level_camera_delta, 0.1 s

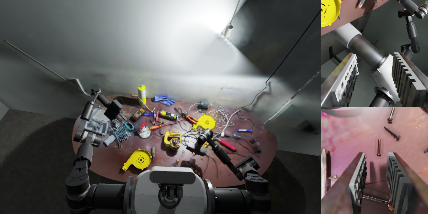R 294 1381 473, 0 100 1, 91 1 -42, 19. L -249 1121 626, 73 31 -61, 59 -74 33, 32. Camera 1439, 2 83 55, 100 -2 0

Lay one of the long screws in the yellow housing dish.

R500547495499500499499 L500500500500500500499
